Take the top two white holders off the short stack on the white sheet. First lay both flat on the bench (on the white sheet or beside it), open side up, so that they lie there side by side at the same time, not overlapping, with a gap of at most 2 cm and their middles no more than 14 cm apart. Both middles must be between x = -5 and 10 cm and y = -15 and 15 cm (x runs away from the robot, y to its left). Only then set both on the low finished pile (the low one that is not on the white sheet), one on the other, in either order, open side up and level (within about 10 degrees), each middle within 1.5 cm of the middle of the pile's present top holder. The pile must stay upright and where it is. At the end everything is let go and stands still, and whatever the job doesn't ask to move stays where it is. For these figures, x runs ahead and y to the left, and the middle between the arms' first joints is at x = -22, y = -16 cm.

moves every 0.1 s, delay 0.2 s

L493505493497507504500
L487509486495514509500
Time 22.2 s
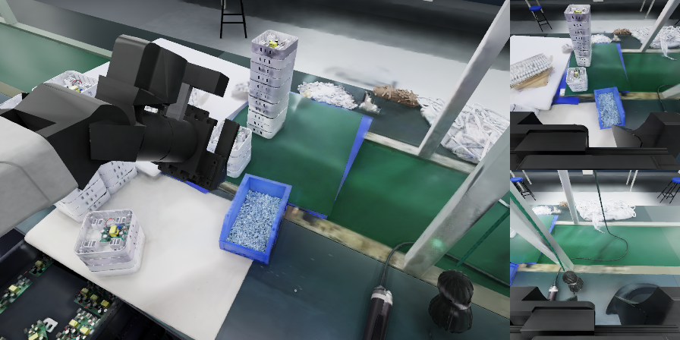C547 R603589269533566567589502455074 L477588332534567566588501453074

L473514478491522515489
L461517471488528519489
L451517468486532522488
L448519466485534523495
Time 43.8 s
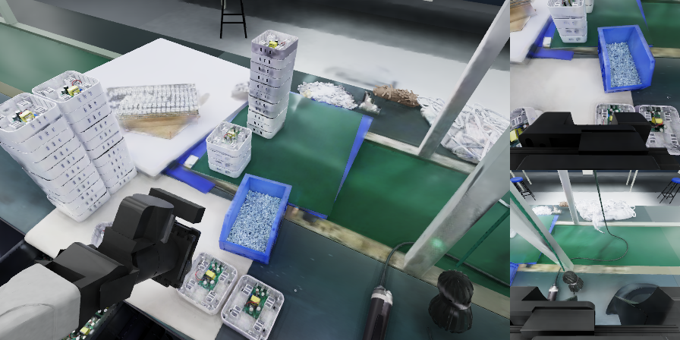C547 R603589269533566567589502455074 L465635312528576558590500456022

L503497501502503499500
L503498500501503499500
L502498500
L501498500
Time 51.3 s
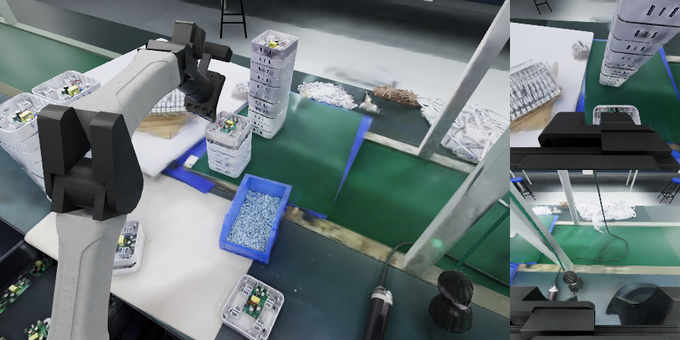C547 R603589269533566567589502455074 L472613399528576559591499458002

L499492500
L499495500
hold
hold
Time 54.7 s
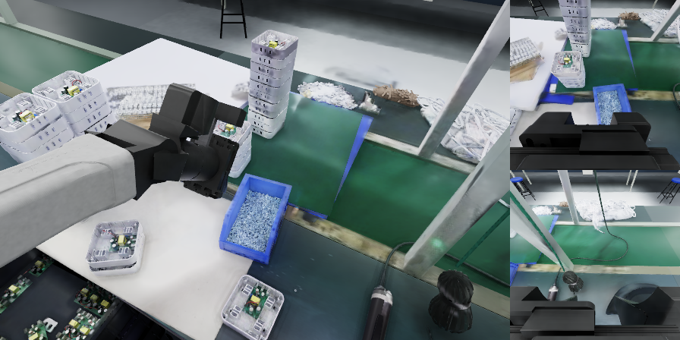C547 R603589269533566567589502455074 L482608336531572562589500455021

L510515437501494498500
L510531444500495498500
L510546452500496499500
L505558471499497501500
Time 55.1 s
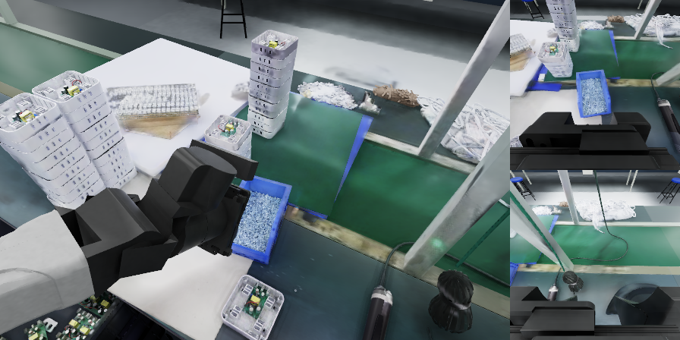C547 R603589269533566567589502455074 L489610313536567564588498453021

L502559487499497502500
L498545499500496502500
L498535501500497502500
L500519502
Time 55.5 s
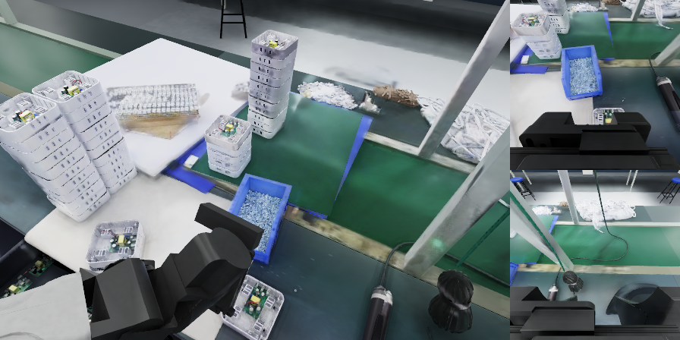C547 R603589269533566567589502455074 L489628300535570562587500451021

L502510502
L503505502
L501505502
L500507500499500503500
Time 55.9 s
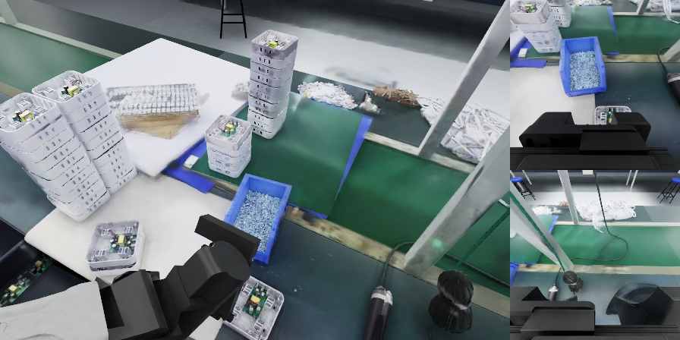C547 R603589269533566567589502455074 L488633300534570563588499453021

L499508500498500503500
L498507499499500503500
L499503500
hold
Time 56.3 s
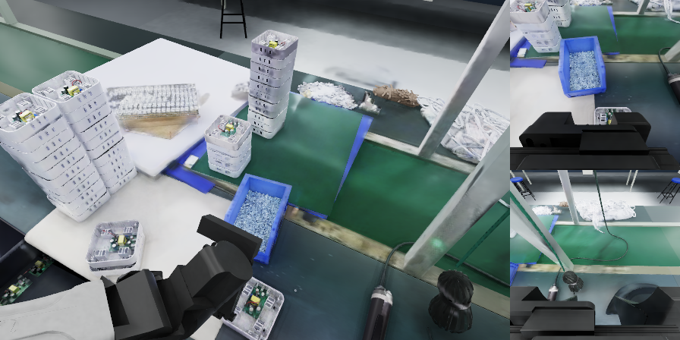C547 R603589269533566567589502455074 L489634301533570563588500453021

hold
L503508502500500499500
L506514503501500497500
L504519502
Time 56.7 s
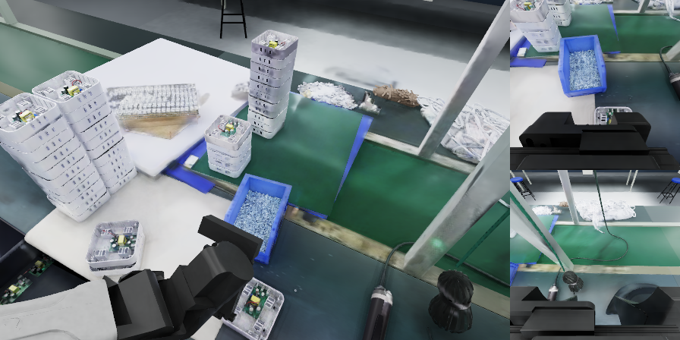C547 R603589269533566567589502455074 L489634301533570563588500453021

L501519501500500499500
L501513501500500499500
L502508501500500500500
L502503501500500499479
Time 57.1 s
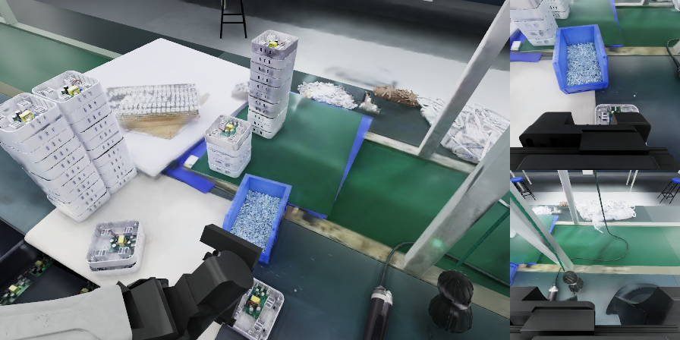C547 R603589269533566567589502455074 L488641300532571562588501453021

L501501501500500499479
L500500500500500499492
hold
hold
